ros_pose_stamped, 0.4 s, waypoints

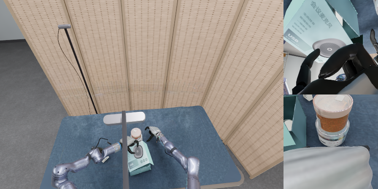R 580 -71 66, -5 78 -62, 100 6 0, 99, tips -17 70 141, -22 153 145, -31 82 98, -43 82 79, -60 84 69. L 425 24 145, -33 -64 -69, 89 -45 -1, 48, tips 1 83 131, 14 121 155, 20 80 97, 33 81 78, 48 86 68. Camera -64 -26 1221, 71 -1 -71, -4 -100 -2
right_pose: {position: {x: 0.5802, y: -0.0706, z: 0.0662}, orientation: {x: -0.617, y: -0.655, z: -0.298, w: 0.319}}
right_gripper: {position: 0.0988}
right_thumb: {thumb_x: -0.0166, thumb_y: 0.0700, thumb_z: 0.1408}
right_index: {index_x: -0.0217, index_y: 0.1532, index_z: 0.1450}
right_middle: {middle_x: -0.0311, middle_y: 0.0824, middle_z: 0.0980}
right_ring: {ring_x: -0.0434, ring_y: 0.0816, ring_z: 0.0793}
right_little: {little_x: -0.0596, little_y: 0.0836, little_z: 0.0694}
left_pose: {position: {x: 0.4250, y: 0.0241, z: 0.1450}, orientation: {x: 0.783, y: 0.485, z: -0.334, w: 0.203}}
left_gripper: {position: 0.0478}
left_thumb: {thumb_x: 0.0005, thumb_y: 0.0826, thumb_z: 0.1307}
left_index: {index_x: 0.0136, index_y: 0.1212, index_z: 0.1545}
left_middle: {middle_x: 0.0204, middle_y: 0.0802, middle_z: 0.0974}
left_ring: {ring_x: 0.0326, ring_y: 0.0814, ring_z: 0.0785}
left_little: {little_x: 0.0478, little_y: 0.0865, little_z: 0.0677}

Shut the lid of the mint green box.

right_pose: {position: {x: 0.5803, y: -0.0689, z: 0.0661}, orientation: {x: -0.616, y: -0.656, z: -0.297, w: 0.319}}
right_gripper: {position: 0.1028}
right_thumb: {thumb_x: -0.0166, thumb_y: 0.0702, thumb_z: 0.1407}
right_index: {index_x: -0.0219, index_y: 0.1524, index_z: 0.1452}
left_pose: {position: {x: 0.4270, y: 0.0202, z: 0.1005}, orientation: {x: 0.786, y: 0.484, z: -0.328, w: 0.201}}
left_gripper: {position: 0.0450}
left_thumb: {thumb_x: 0.0005, thumb_y: 0.0826, thumb_z: 0.1308}
left_index: {index_x: 0.0136, index_y: 0.1213, index_z: 0.1545}
